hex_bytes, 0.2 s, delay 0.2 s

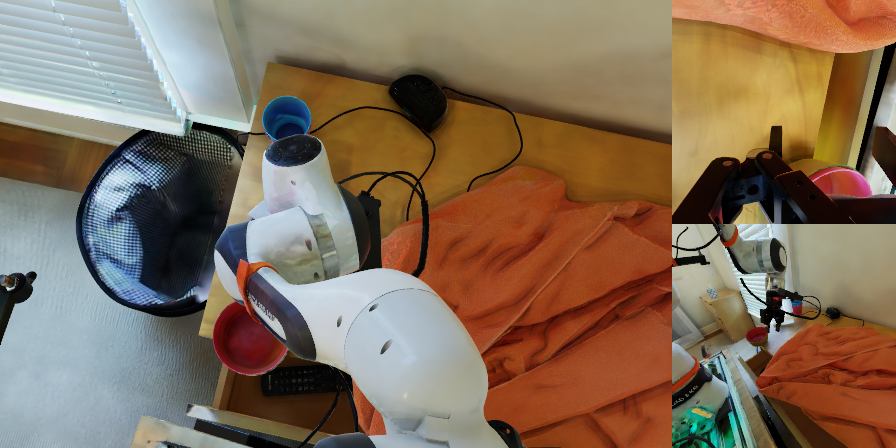R -28 1254 149, 7 88 -47, -2 -47 -88, 65. Camera 1338, 0 97 23, 100 0 0

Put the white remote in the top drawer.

80B7067888807C36E8438
